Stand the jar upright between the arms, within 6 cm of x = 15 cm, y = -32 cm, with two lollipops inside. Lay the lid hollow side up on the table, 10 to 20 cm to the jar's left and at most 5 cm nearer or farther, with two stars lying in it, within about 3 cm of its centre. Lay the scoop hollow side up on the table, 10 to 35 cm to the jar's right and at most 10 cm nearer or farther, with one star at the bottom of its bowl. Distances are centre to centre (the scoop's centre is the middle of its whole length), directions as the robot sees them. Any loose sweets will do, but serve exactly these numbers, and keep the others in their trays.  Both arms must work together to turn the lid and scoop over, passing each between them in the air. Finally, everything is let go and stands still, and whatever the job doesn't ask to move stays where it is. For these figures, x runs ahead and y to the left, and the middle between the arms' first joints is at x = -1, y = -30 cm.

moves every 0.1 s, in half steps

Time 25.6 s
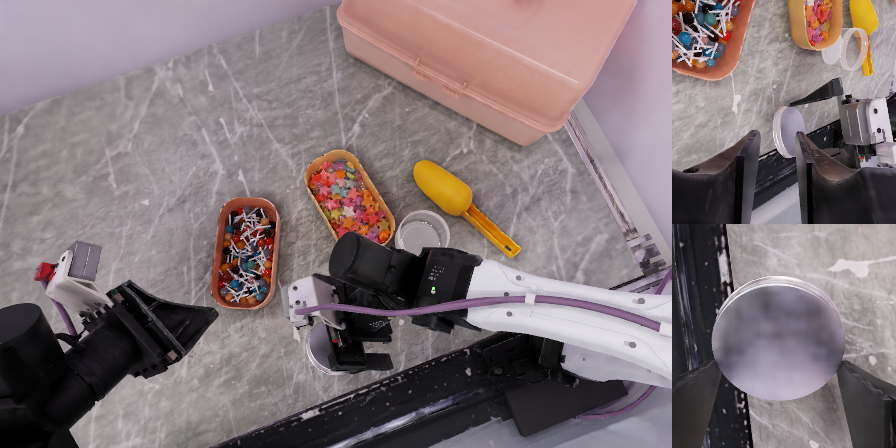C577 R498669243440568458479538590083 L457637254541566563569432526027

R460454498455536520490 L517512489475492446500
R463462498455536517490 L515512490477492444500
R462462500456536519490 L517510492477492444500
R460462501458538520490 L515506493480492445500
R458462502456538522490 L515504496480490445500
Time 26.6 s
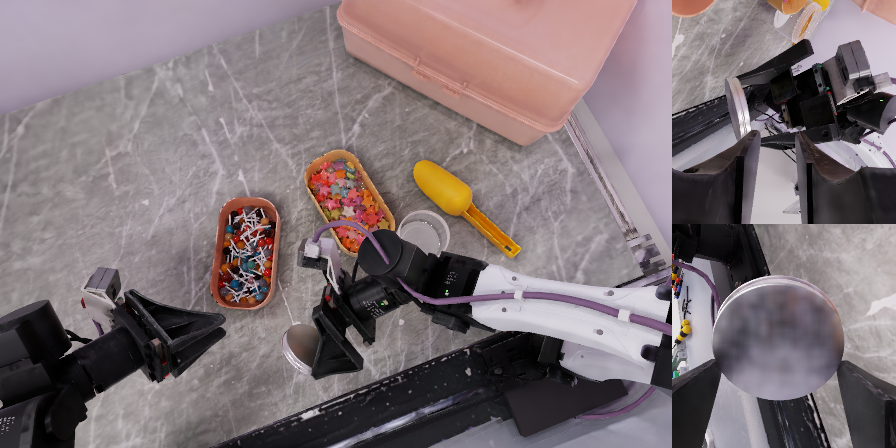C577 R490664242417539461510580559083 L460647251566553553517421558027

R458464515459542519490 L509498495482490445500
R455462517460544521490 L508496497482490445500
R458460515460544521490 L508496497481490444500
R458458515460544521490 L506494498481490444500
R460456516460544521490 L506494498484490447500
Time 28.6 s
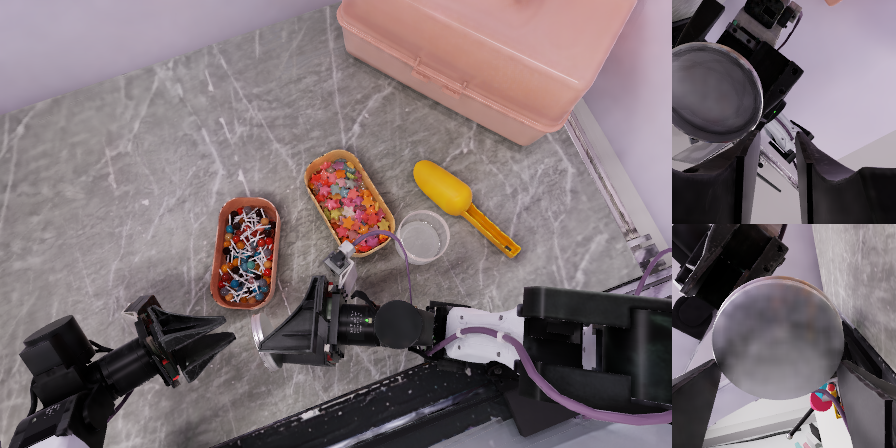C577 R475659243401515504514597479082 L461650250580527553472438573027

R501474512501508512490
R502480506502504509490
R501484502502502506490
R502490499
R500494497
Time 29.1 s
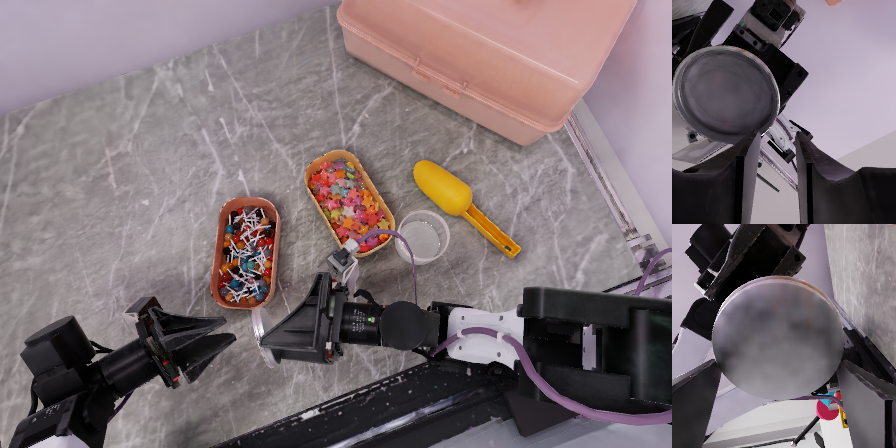C577 R475657245401511508510597479082 L461650250581527553472439574027

R500496497
R500496497
hold
hold
hold
L505502506
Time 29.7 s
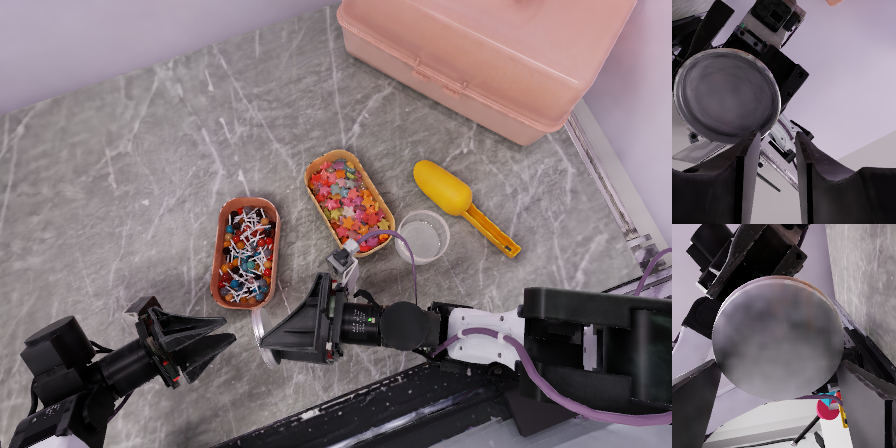C577 R475656245401511508509597479082 L461650250581527553472438574027

L510506510
L521510514
L531514517498502501500
R500504500 L530512515
R500504500 L523506520
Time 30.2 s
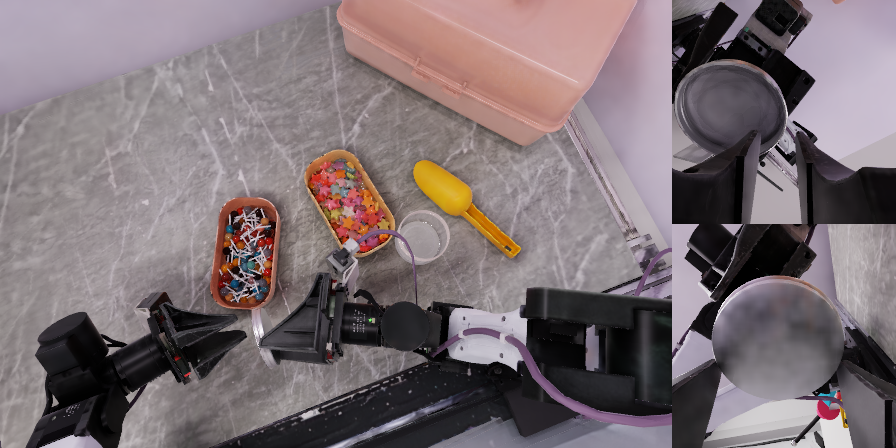C577 R475656245401510508509598480082 L465651251582526551473438574027

L518506519
L521508517
L522508516
L515506513
L515506513
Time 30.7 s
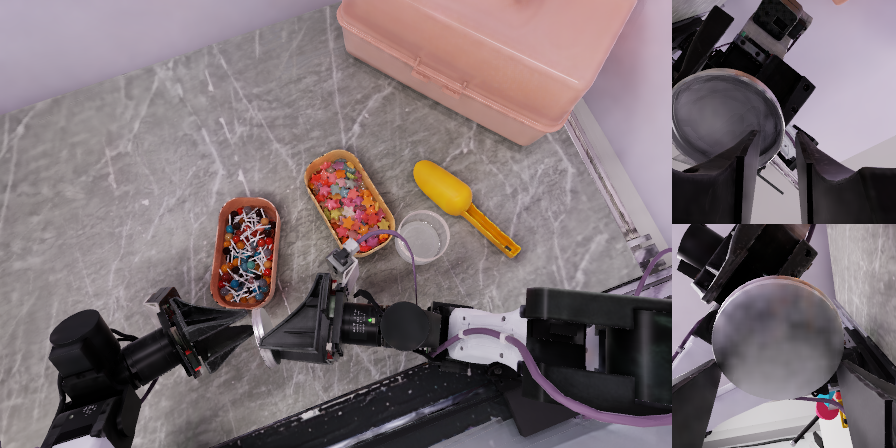C577 R475656245401511508509598480082 L468651253582527551474438574027

L515506513
L514506512
L510506510
L505506509
L505508506
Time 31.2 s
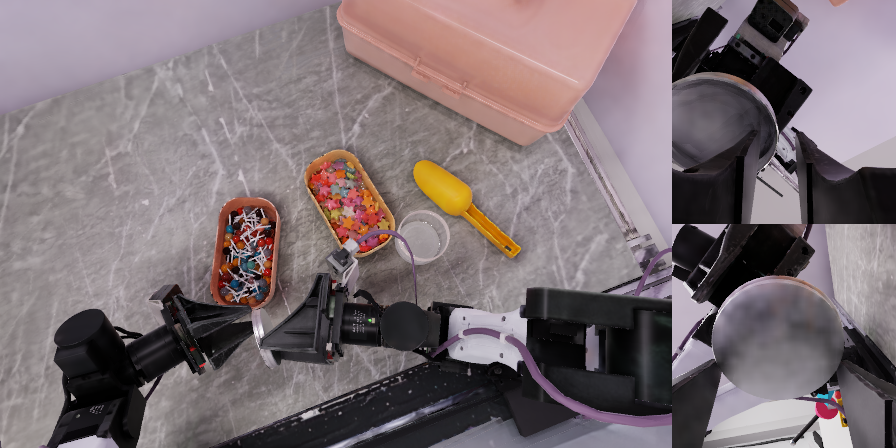C577 R475656244401511507510598480082 L469651254581527552473438574027

L507508505
L505508503
L505508503
L502506503
L501504502
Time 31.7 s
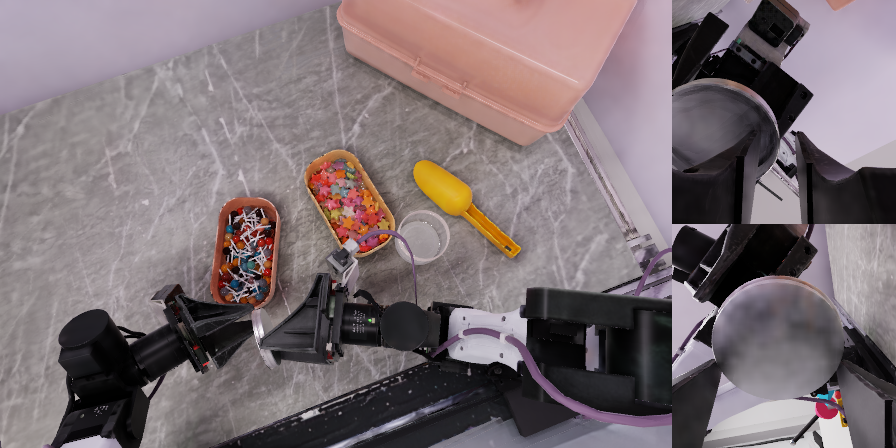C577 R475656244401511507510598480082 L470652254580528553473438574027

hold
hold
hold
hold
L500500500502500499473
L500500500502500499473
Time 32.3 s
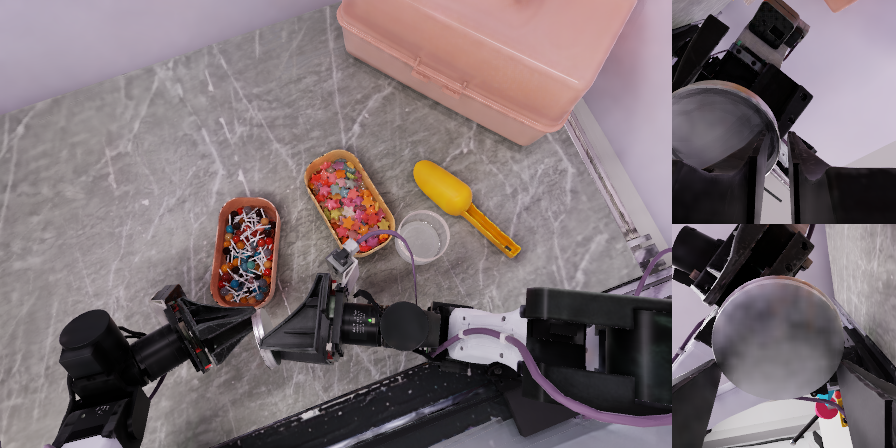C577 R475656244401511507510598480082 L470652254580528553473438574009

L500500500500500500484
hold
hold
hold
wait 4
R500498500498500501514
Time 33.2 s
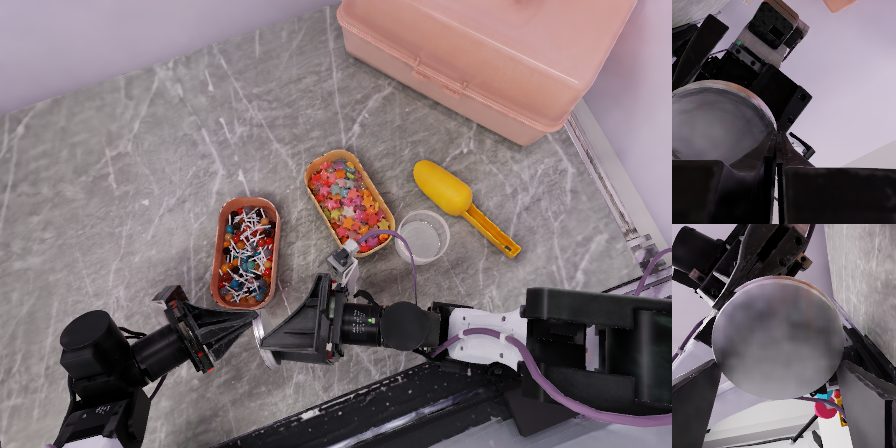C577 R475656244401512507510598480082 L470652254580528553472439574002

hold
hold
hold
L498496501
L498496501
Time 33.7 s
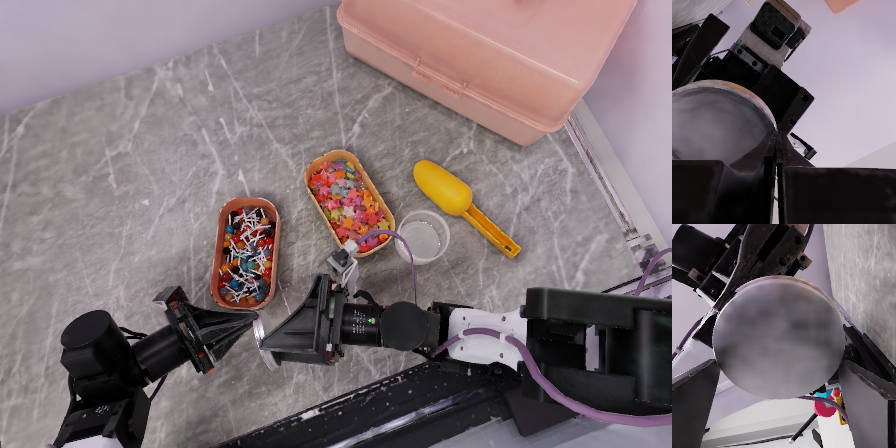C577 R475657244401512507510597480085 L470653254580528553473439574002

R506496498 L498496501
R513494495 L498496501
R533492490 L498496501
R549488487500502500500 L500496503
R564486491505502493500 L501496502502502503499
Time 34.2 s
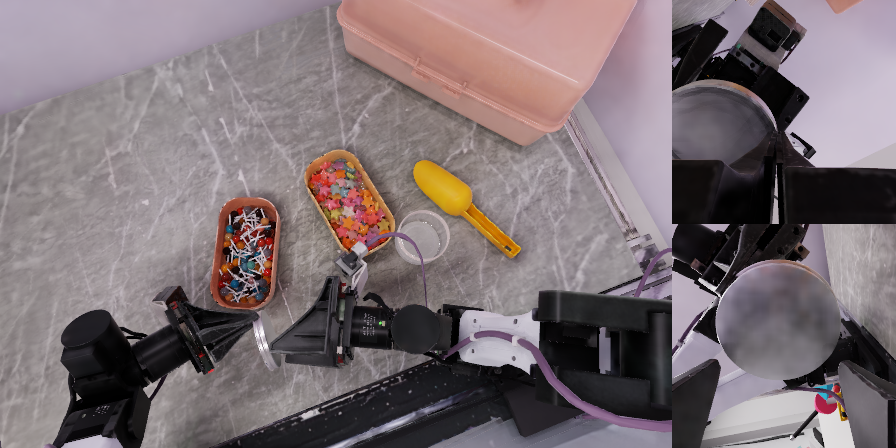C577 R479655243401511506510597480085 L470653254580528552473439574002

R567488498507502487500 L503498500502504506499
R568506518512504470500 L503502498505508516499
R567534531514504453500 L506508495507512525499
R566560545518502438500 L510518490508516537499
R569586545518500425500 L512526483507518545499
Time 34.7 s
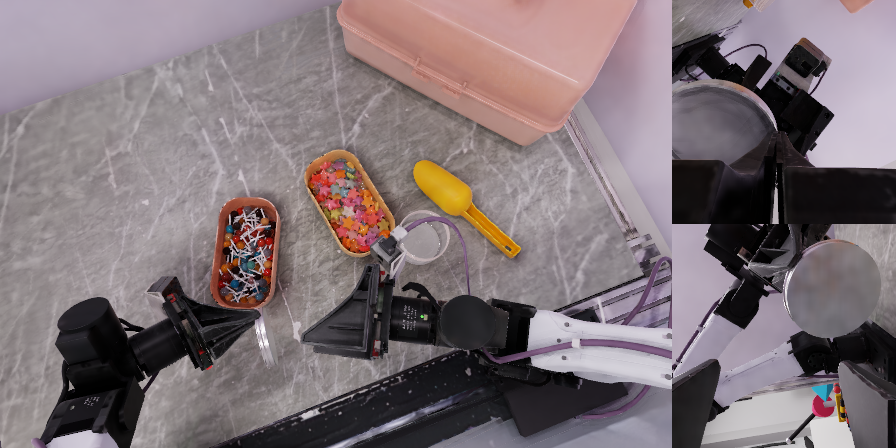C577 R491645248402515512513598486085 L471652254580535549486432572002

R566596542517496418500 L512534480505520549499
R568592535516494416500 L510538477505520552499
R574586533516494416500 L508540478506520553499
R579582532514494418500 L506540478505520555499
R584576533514494421500 L504538479508520555499
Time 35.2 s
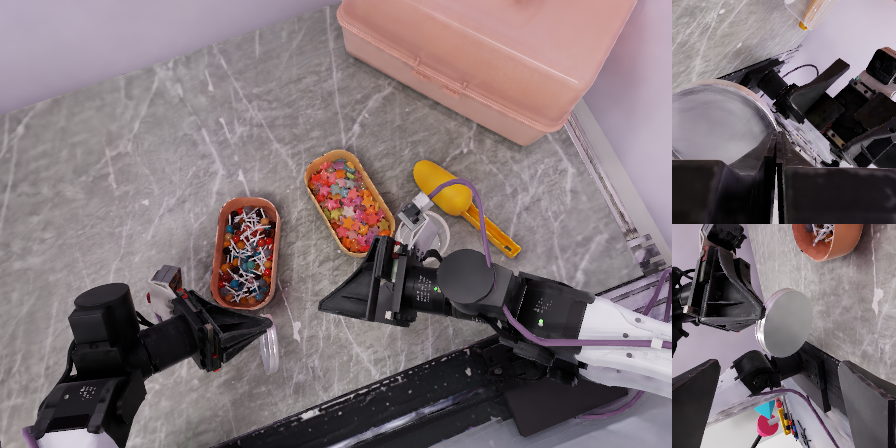C577 R499650259413546519546589497085 L474656252573555541517428567002

R587570533514494423500 L501534482508520555499
R590562534513494426500 L501536482509520557499
R590556534513494426500 L499534483509518557499
R591554538513494426500 L497534487509518557499
R592554540515496425500 L494532489510516555499
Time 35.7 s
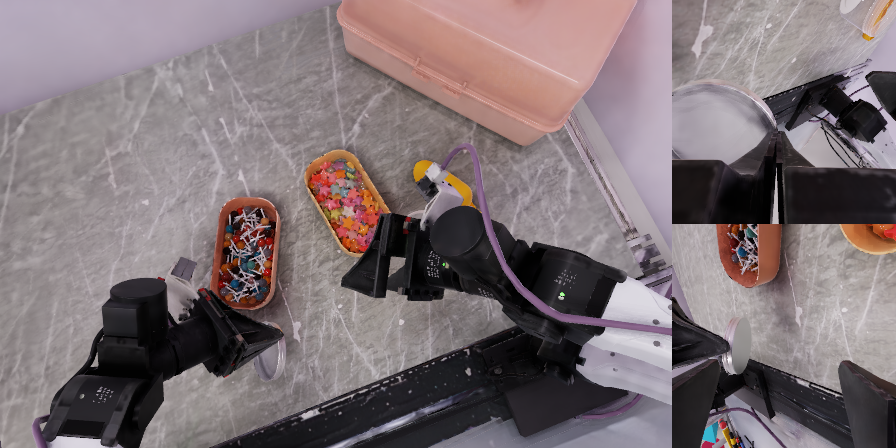C577 R510653268433569525572569505085 L477660248559573535549434556002

R596552542513498426500 L492530493512516557499
R598548540515498428500 L492530493512516557499
R599542545515498428500 L491530495512516557499
R599540545515498428500 L488530497512514557499
R599534545515498428500 L486538498513512559499
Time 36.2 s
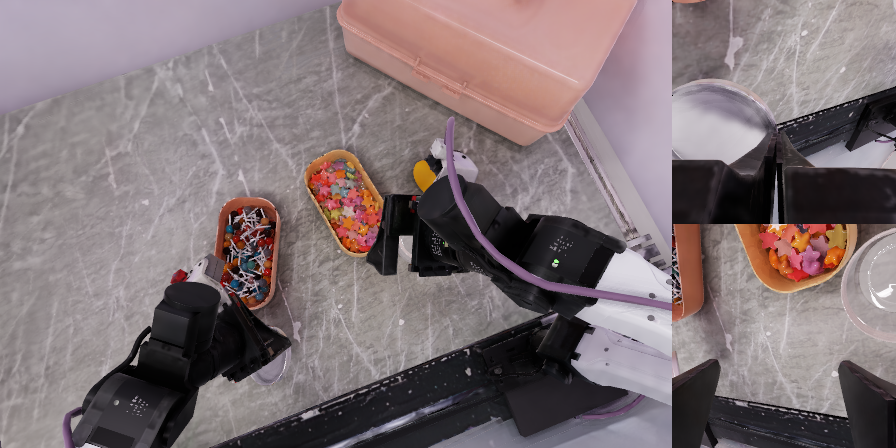C577 R520656278458584534591541510085 L479663245540585534575449542002

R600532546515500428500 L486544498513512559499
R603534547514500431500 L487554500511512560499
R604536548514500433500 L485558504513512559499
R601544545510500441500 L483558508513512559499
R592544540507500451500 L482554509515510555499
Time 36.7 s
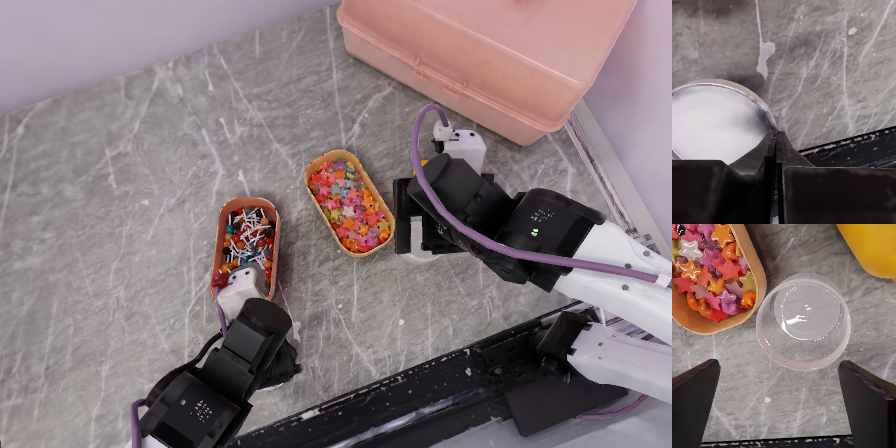C577 R532660288483588544599513511085 L481672242516593534593474526002

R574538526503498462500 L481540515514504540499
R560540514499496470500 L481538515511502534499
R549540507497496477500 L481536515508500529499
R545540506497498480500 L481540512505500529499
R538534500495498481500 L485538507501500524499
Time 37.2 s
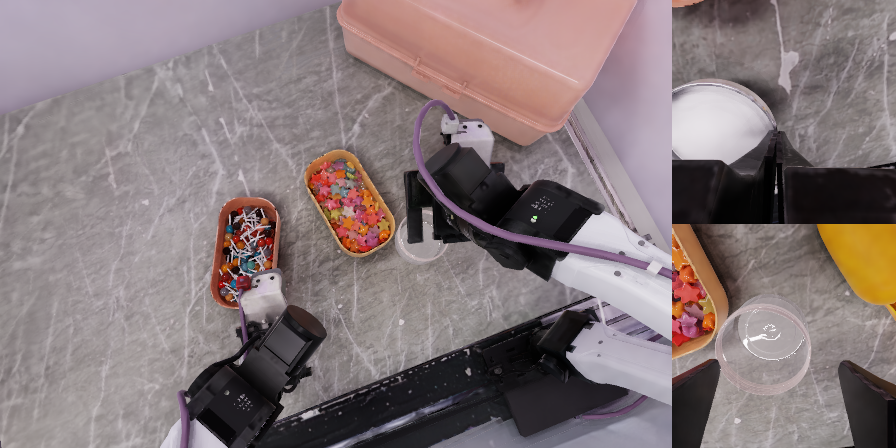C577 R538664292490588546599505512085 L479679241502594534597491521002

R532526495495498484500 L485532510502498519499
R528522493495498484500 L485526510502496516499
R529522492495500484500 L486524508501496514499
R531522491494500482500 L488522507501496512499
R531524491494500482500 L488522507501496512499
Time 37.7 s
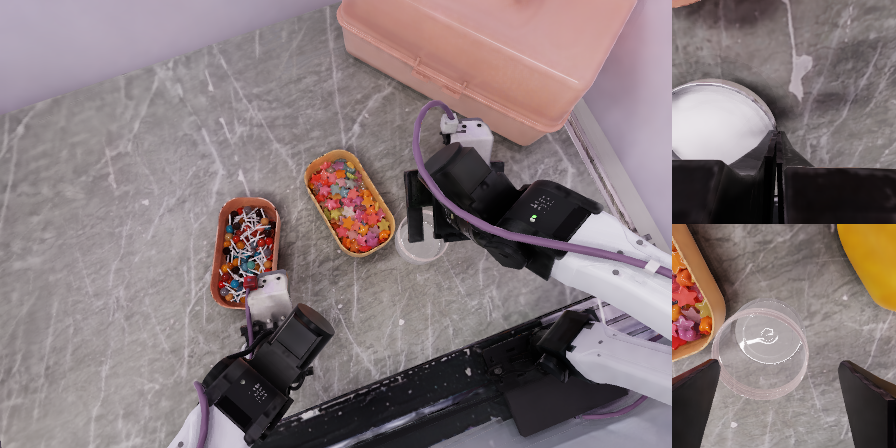C577 R538664293490588547599504513085 L478683240497595531598496520002

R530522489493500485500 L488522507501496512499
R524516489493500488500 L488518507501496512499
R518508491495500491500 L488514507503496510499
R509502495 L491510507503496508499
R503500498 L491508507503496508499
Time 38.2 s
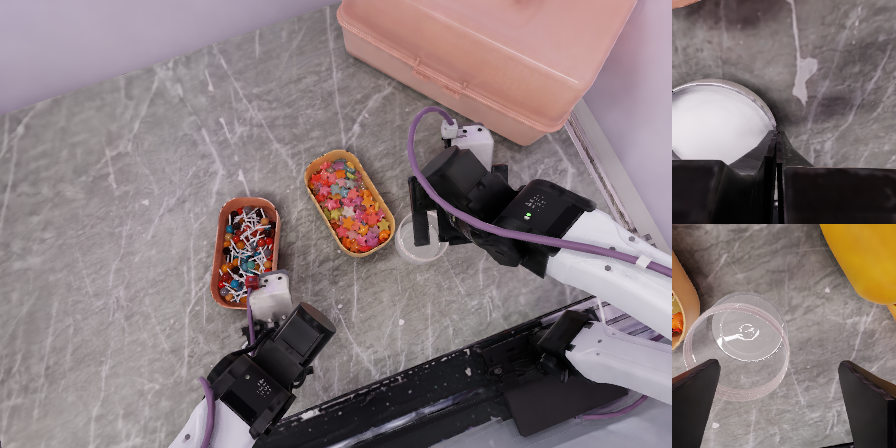C577 R542667291496590544599498513085 L478684240495595530598498520002

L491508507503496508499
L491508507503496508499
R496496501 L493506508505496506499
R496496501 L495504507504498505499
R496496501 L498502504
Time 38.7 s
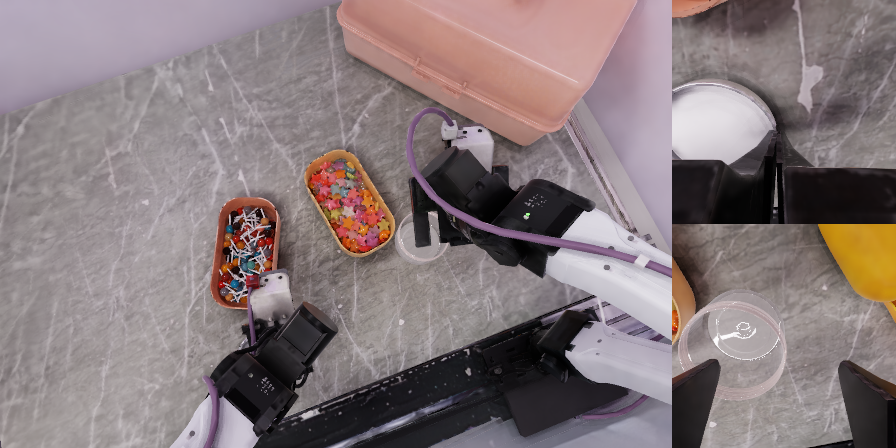C577 R542667291497590544599497513085 L477685241492595531598501520002

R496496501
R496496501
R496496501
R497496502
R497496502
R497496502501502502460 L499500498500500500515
